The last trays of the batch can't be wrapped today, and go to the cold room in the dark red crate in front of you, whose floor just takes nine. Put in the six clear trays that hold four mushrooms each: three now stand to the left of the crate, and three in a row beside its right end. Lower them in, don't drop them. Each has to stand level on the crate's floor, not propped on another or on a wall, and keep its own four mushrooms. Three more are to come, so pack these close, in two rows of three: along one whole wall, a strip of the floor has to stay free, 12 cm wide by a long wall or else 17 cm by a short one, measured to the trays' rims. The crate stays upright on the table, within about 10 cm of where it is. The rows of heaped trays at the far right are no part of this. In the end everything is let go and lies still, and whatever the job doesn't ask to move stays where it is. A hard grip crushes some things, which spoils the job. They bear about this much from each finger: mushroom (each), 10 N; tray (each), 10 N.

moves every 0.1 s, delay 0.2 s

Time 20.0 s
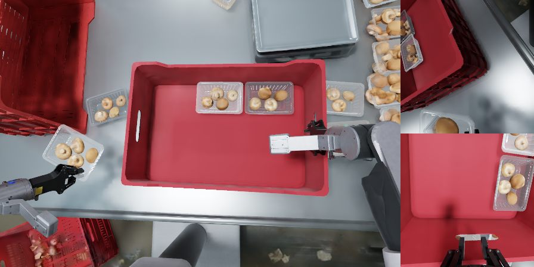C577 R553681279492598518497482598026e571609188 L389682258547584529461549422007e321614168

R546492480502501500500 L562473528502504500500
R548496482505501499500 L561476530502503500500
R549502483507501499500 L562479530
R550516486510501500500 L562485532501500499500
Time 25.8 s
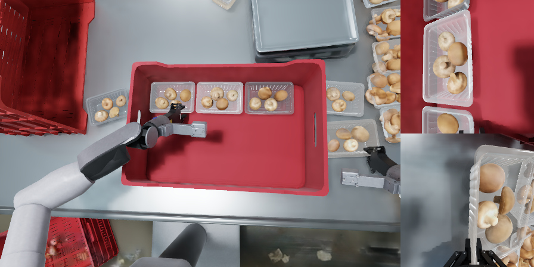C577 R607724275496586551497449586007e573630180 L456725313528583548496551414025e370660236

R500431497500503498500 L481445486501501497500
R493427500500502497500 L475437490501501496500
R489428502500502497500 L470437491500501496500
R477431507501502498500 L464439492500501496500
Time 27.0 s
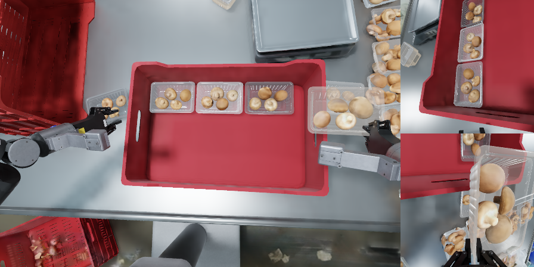C577 R575663282508587549504451587007e570603170 L412677298545576548507550414025e328638208

R447553502498498502500 L454558502500494496500
R458562496498499502500 L467565505499495496500
R465564493 L475566507499496497500e505522500
R474567489497499501500 L487556508500497498500e508527505
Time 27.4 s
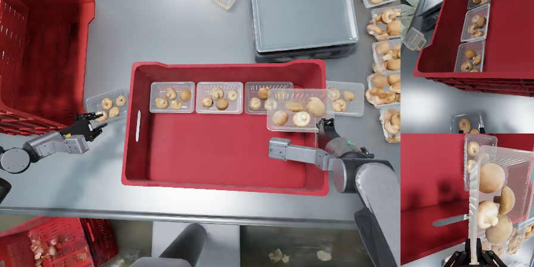C577 R555678286507587549504451587007e573616176 L394695299548570553517552416025e323636194

R478569487497499502500 L494546507500497497500
R484566486 L498530506
R489563484 L498521503
R495552485 L499509502
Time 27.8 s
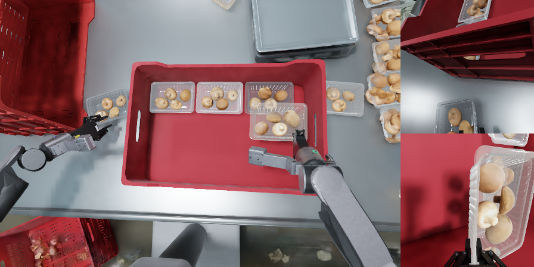C577 R546700284506587548503451587007e573628179 L389713303548568556522552417025e325643195

R497542487e496524495 L500504500
R498527492e496519495
R497519493
R499508497
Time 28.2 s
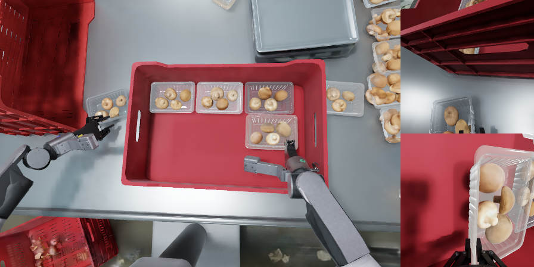C577 R544722279506588547503452588007e572638178 L388718304548568555523551417025e326646197

R500504498
hold
hold
hold
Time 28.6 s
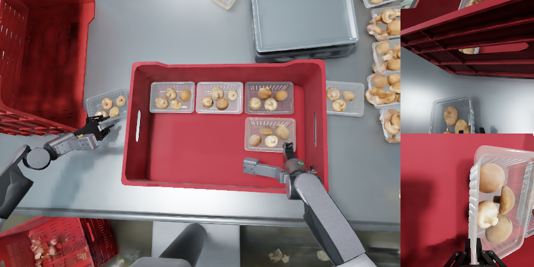C577 R543725278505588547504453588007e571640178 L388718304548568555523551417025e326646197

hold
R499502500 L502503502
R500503500 L503505504
R500505501 L508510509
R500507503 L511514514501499500500
R499507505 L514516515
R499506506 L513517515
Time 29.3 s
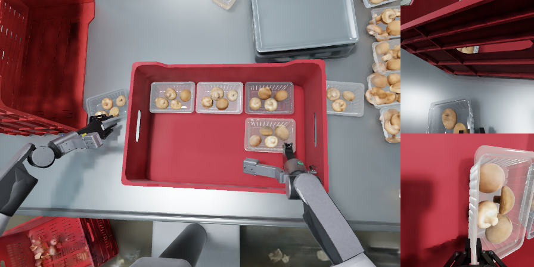C577 R544727278505588547504453588007e571642178 L390722306548568555523552417025e328649199

R500503506 L510514513
R500501505 L509511511
R500500503 L505506507
L503503505
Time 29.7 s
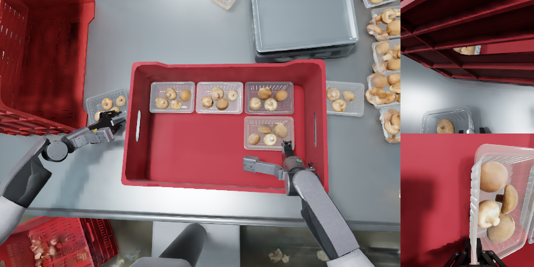C577 R543729280505588547504453588007e570645178 L395728311547568556523552418025e332655204

L500501503
L501499502
L500498501
L500498501
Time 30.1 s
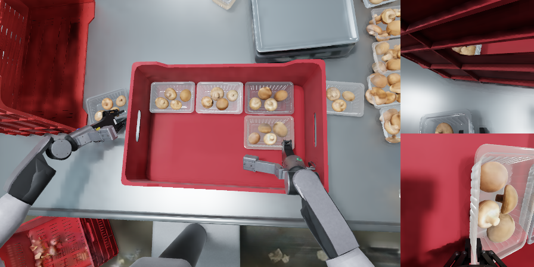C577 R543729281505588547504453588007e570646179 L396730312548568556523552418025e334656205

L499499501
L500499501
L500499501
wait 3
R500500500500500500519 L500500500500500500482
R500500500500500500519 L500500500500500500482
R500500500500500500514 L500500500500500500489
hold
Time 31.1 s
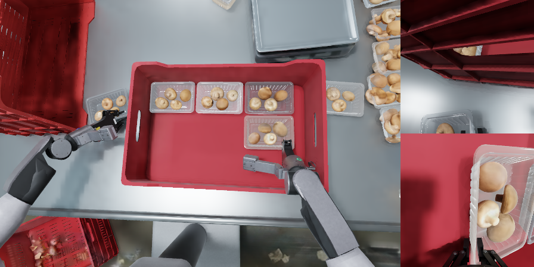C577 R543729281505588547504453588017e570646179 L396730312548568556523552418013e334656205

hold
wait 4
R500497498 L500496498
R500495497 L501491496500501500500
R499487493499501499500 L502487487500506500500
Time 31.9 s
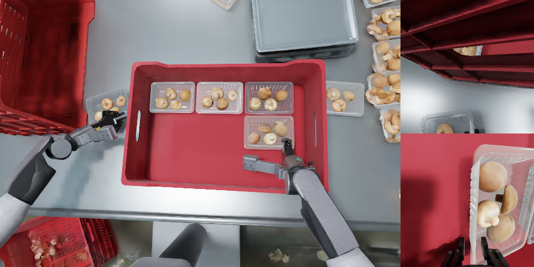C577 R543729281505588547504453588026e570645179 L396729312548568556523552418007e334656205

R499482490 L502484480500511499500
R499472491497497497500 L500485470500516499500
R501466493495495494500 L498488463500520500500
R500460508495486490500 L494494456500523500500
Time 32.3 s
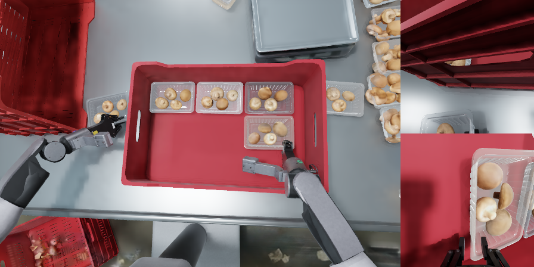C577 R543725278506589546505454589026e571641178 L398726307553568551516551416007e331653203

R500460520495477487500 L492497452500524500500
R501463527497475487500 L485501450500523501500
R502466529499475487500 L480504447500523502500
R503469529500474486500 L473508451500520502500
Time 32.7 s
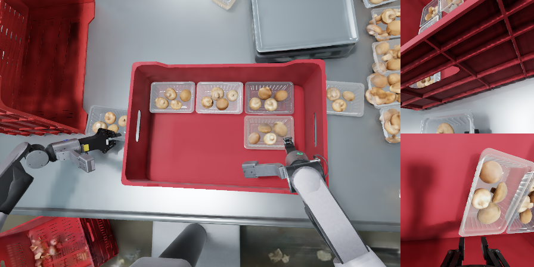C577 R544710279511592538475466591026e571640182 L397722287569567529485552416007e327646198

R503470529501474486500 L469509456500517502500
R504471528503474486500e499492515 L471509465500513502500
R505472527504474487500e501487511 L476507473500510502500
R511472525504474486500 L484504483500506501500
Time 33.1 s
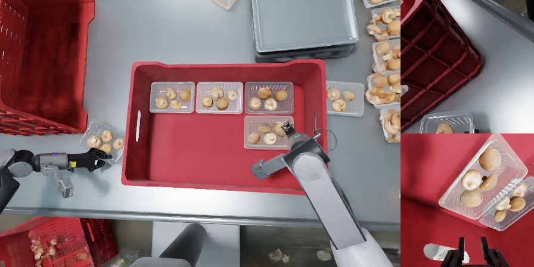C577 R545700288514590540440475576026e569644189 L389723270573568510462553424007e324642194

R512473525505474486500 L489503489499503500500
R513475524506474487500 L495501495
R514476523507474488500 L497501498
R517479519506476489500
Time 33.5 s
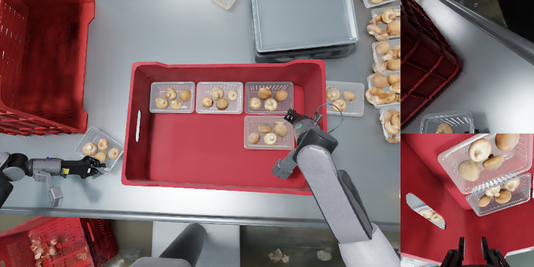C577 R548688300513584553409489540026e570640192 L382725261573569502453552428007e323640193

R517481516506479490500
R517483514505482491500
R516485512504484492500
R517486512505485492500
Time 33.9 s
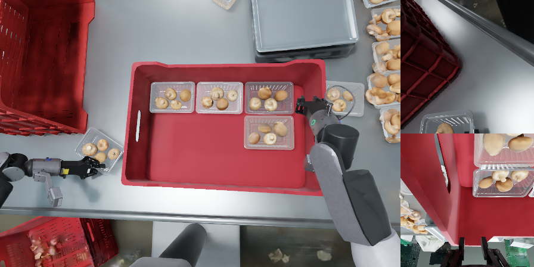C577 R553681308506577563400501508026e571637191 L382726261573569502453552428007e323640193

R517488511505485493500
R519489510504484492500
R522489510504483491500
R525492509505480490500
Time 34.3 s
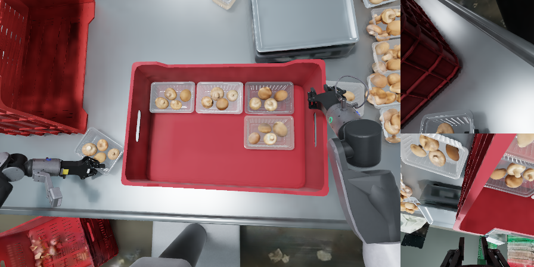C577 R559676314498572569403515481026e571634190 L382725261573569502453552428007e323640193

R528496508505478490500
R529503504503480490500
R527507502503481490500
R520512500502483491500
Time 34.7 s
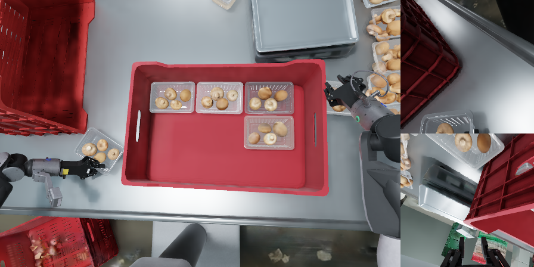C577 R569673317486569571417531454026e572631191 L382726261573569502453551428007e323640193

R518514498500487492500
R517519494500486491500
R518525492500483489500
R518538486498481488500
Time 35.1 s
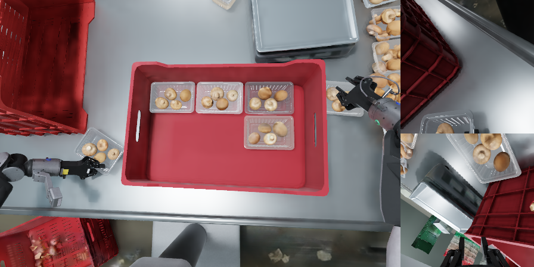C577 R576680316478570568435542437026e571628194 L382726261573569502453551428007e323640193

R517545484498481487500
R513552480497482486500
R510555478497483486500
R506547481497486489500
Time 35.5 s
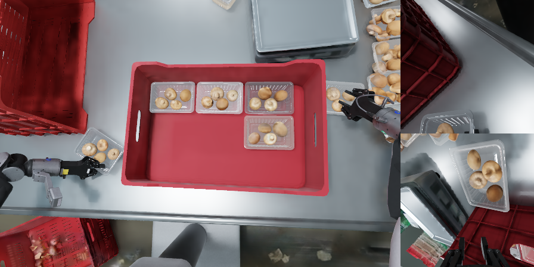C577 R582696311473575561463550422026e570625199 L382726261573569502453551428007e323640193

R504541483497489491500
R502527489499492494500
R501518491499495496500
R501507496
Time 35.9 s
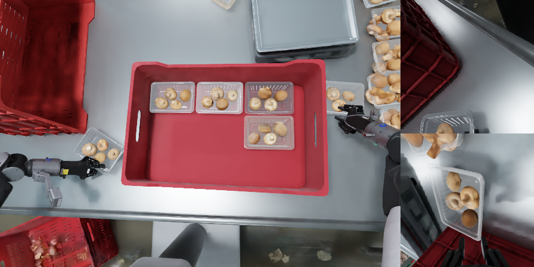C577 R584714304474580554485552416026e567624205 L382726261573569502453551428007e323640193

R499502498
R498500500
R497500500
R497501500
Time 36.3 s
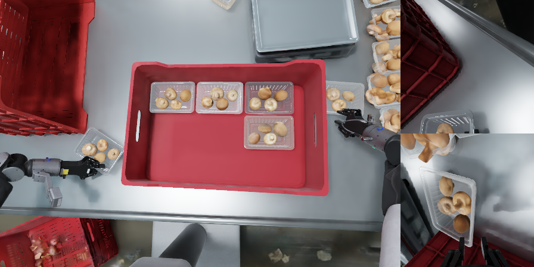C577 R586717302475581553489552415026e567623207 L382726261573569502453551428007e323640193

R498501500
hold
hold
hold
hold
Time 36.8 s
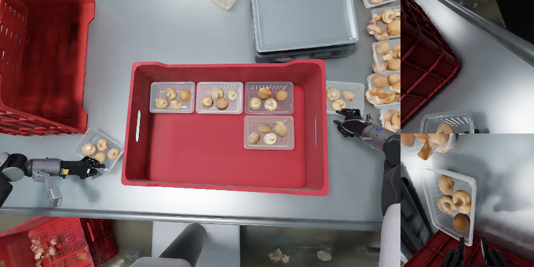C577 R585717303474581553489552415026e566623208 L382726261573569502453551428007e323640193

R499503502 L500502500
R498506504 L500503500
R496512509 L501506500
R496516513 L502509501
R495518512 L502508500
R496517509 L501506500
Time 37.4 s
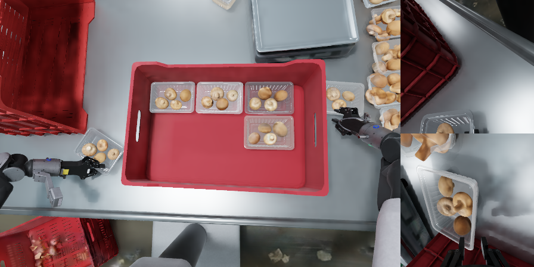C577 R584720305474581553489552415026e565625211 L381727261572569502453551428007e323641193

R496515507 L501503500
R496515507 L502501500
R496513506 L502500500
R496511505
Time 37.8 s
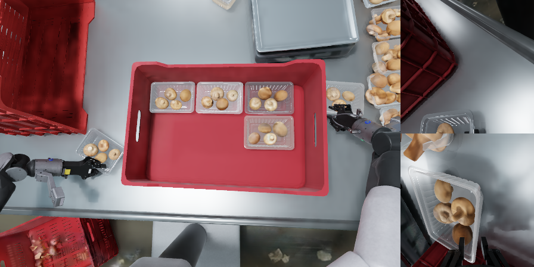C577 R582726309474581553489552415026e561631217 L381729261573569502453551428007e324642194

R498507503
R498505502
R500503501
hold
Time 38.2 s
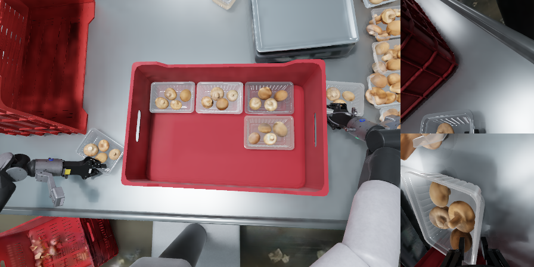C577 R581729311474581553489552415026e558635219 L381729261573569502453551428007e324642194

hold
hold
hold
R499500500500501500482 L500500500500500500519
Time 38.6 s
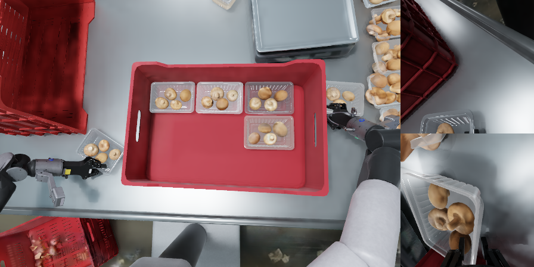C577 R581730311474581553489552415026e558636220 L381729261573569502453551428007e324642194

R499500500500501500482 L500500500500500500519
R500499499500500500488 L500500500500500500513
R502500499
hold
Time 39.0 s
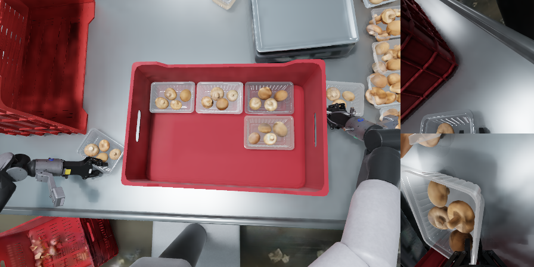C577 R580730311474581553489552415008e558635220 L381729261573569502453551428024e324642194

hold
hold
hold
hold
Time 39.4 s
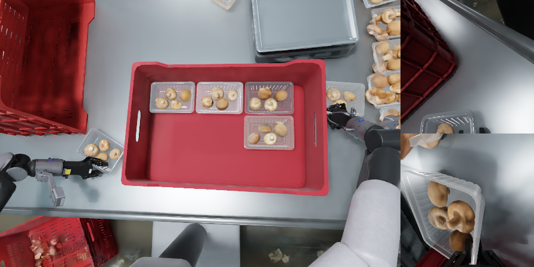C577 R581730311474581553489552415007e558635219 L381729261573569502453551428025e324642194

R501495500 L498498500
R502491500 L496496500500499501500
R507479502 L491492500
R509470503 L485488500501499502500
R512455508500501500500 L478481501501499503500
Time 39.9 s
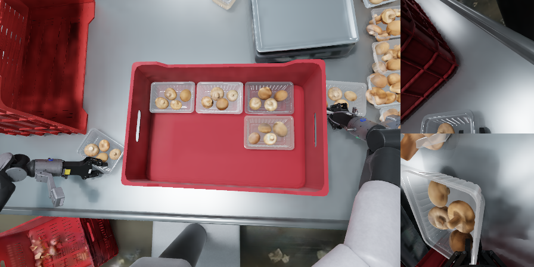C577 R582727311475581552489551415007e559633219 L381728261573569502454551428025e324641193

R512445511499502501500 L473476501500499503500
R509433518 L462475508501497505500
R508428520501502501500 L454476515502496507500
R499426523 L458485518505495507500
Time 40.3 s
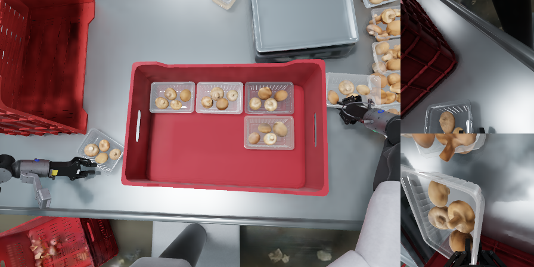C577 R586711312475583550488548413007e560626218 L372721261570571503453549427025e322636190

R490426525501501501500 L467494518508494506500
R473431525 L483502510506496504500
R464436525 L493505504503497502500
R447448520502498502500 L499503501
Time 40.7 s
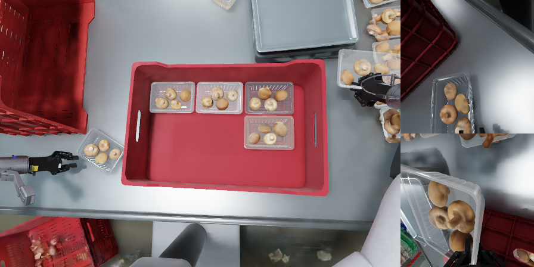C577 R585684319475583549485547413007e559617219 L359716267563576513453551428025e321632188

R440458518502497501500
R433471513501496501500
R431478511501496501500
R426487507502496501500
